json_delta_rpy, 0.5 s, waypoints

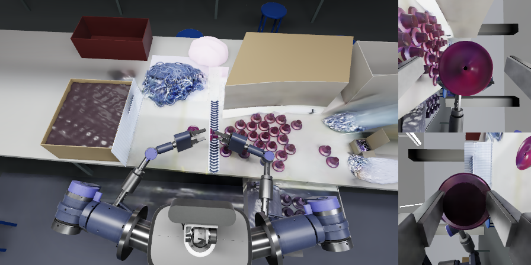R 516 -69 206, 37 93 0, 1 -1 -100, 43. L 516 9 206, 43 -90 -1, 0 -1 100, 89. Camera -103 4 1314, 50 2 -87, 6 -100 1

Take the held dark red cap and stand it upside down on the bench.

{"right": {"position": {"x": 0.1, "y": -0.6, "z": -0.5}, "rotation": {"roll": 0.0, "pitch": 0.2, "yaw": 0.3}, "grip": 0.00}, "left": {"position": {"x": -1.9, "y": -45.3, "z": 1.1}, "rotation": {"roll": 0.0, "pitch": -0.1, "yaw": -0.1}, "grip": 1.00}}
